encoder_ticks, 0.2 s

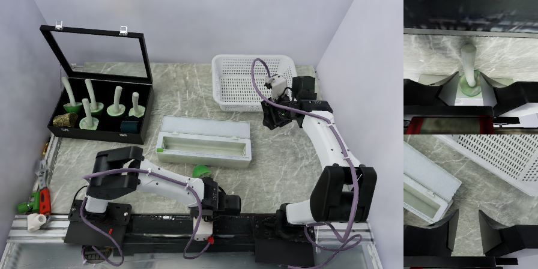R joints 4 81 63 -37 -19 -25, 338 -241 162, 52 37 -77, 57 -82 0, 41. L joints -88 112 72 -50 -16 85, 94 -33 38, 27 2 -96, -12 99 -2, 44. Camera -191 -28 939, 50 2 -87, 8 -100 2
2091,2970,2762,1631,1829,1762,41,1050,3327,2868,1476,1862,3015,44

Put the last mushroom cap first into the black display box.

2091,2970,2762,1631,1829,1762,42,1048,3358,2861,1506,1867,3008,44
